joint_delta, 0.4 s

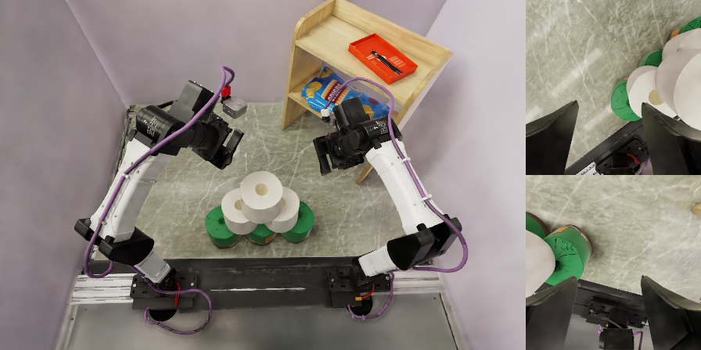R joints 18 85 95 -77 0 1, 276 -210 264, 38 13 -92, 30 -95 -1, 66. L joints -36 93 126 -86 2 4, 264 111 365, 47 -38 -79, -65 -76 -2, 67. Camera -164 27 976, 51 -4 -86, -3 -100 2

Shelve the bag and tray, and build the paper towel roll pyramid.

R500500500500500500501 L518482489529515500501
